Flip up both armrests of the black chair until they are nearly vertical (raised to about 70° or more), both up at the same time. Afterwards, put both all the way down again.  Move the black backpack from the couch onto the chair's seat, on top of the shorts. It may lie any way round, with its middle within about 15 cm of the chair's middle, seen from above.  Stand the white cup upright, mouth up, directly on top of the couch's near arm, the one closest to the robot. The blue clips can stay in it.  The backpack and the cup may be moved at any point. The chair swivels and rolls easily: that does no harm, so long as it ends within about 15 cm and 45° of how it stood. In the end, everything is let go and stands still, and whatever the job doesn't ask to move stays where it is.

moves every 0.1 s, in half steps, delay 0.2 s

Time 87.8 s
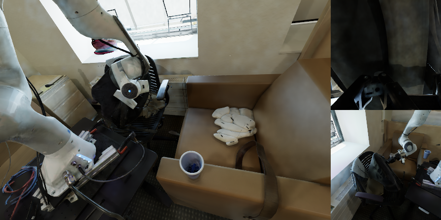C544 R424624442476549584438426525051e424480357

R485582509
R483572509
R483564509
R482544505
R480526501
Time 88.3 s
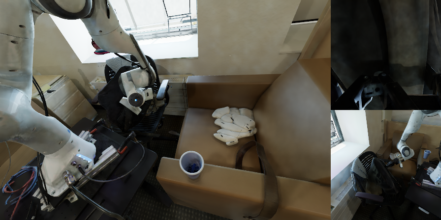C544 R425638445476549584438426526051e431491363

R478512499
R476512497
R478510495
R480510493
R482510491496498502524
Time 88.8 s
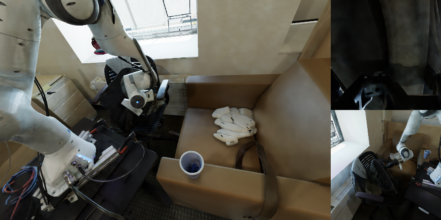C544 R425640446476549584438426525051e432494365

R487510489496498502524
R489510489496498500524
R493510488496498500516
R499508488496498500506
R505506488
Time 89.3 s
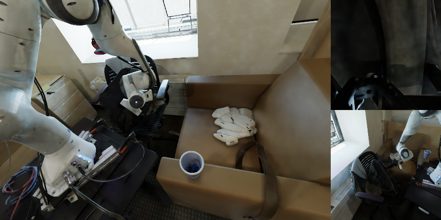C544 R422640446474549584438425525076e432495366

R507502490
R506500492
R508498494
R508496496
R506494498
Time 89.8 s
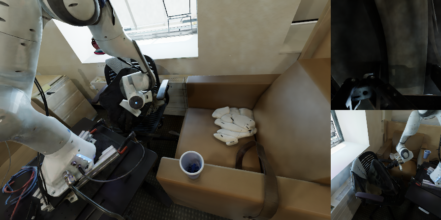C544 R422642445474550583438425526075e432495366

R506494500
R504494500
R504494502
R509480480
R514468461
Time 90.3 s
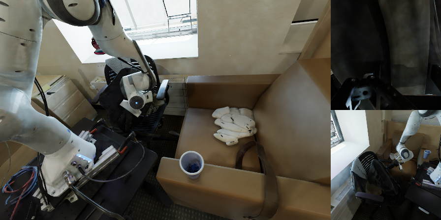C544 R422642444474550583438426525075e432494365

R517454439
R520440423
R516412427
R510388434
R501362448
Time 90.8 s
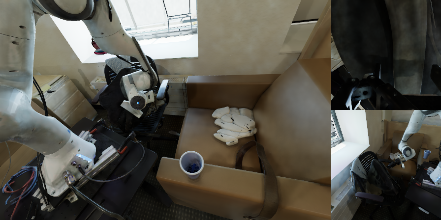C544 R427637436474551582437427526075e430488360

R494346458
R490338463
R488334465
R488334465
R488336463
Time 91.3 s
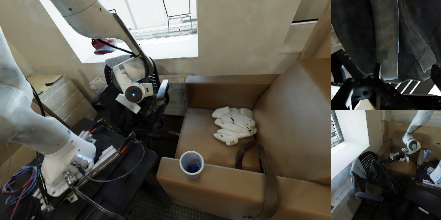C544 R431614429475551582437427526075e418471348

R484380471
R481422479
R477460487
R476484495504500504500
R480494499504500506500
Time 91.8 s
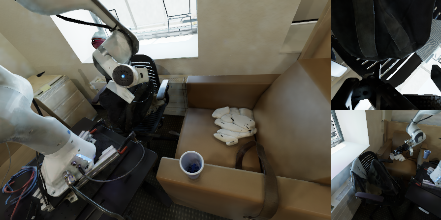C544 R431594424476552582436428527075e400460337

R484494503506500506500
R490492503504500504500
R498494504
R500496504
R502496504
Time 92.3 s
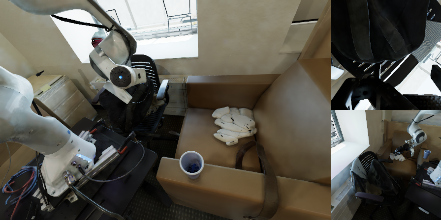C544 R429594424474550582438426526075e398459336

R502498502
R502498502
R504498502
R502498502
hold
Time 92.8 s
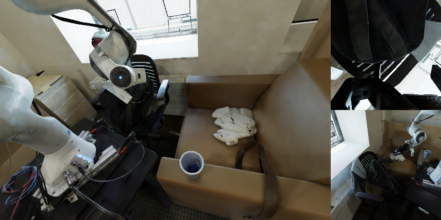C544 R429594424474550583438426525075e398459336

hold
hold
hold
hold
hold
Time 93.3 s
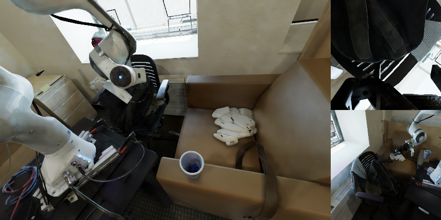C544 R429594424474550583438426525075e398459336

hold
hold
hold
hold
hold
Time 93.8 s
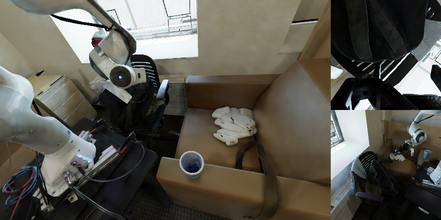C544 R429593424474550583438426526075e398459336

done
